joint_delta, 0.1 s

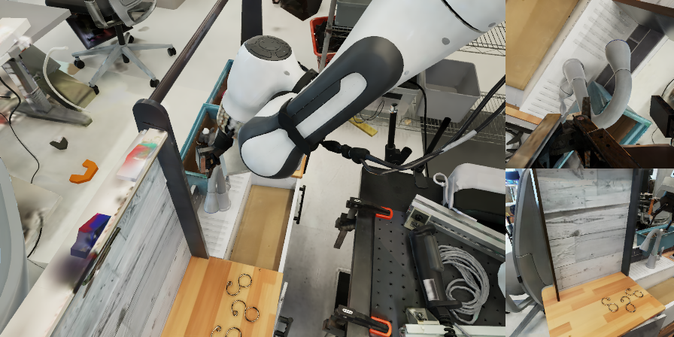R joints 2 30 -7 -117 13 164 35, 666 -57 356, 29 -1 -96, 73 65 22, 61. Camera 453 380 945, 19 -61 -77, -95 -30 0

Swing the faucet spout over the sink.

R476567517569529495510499
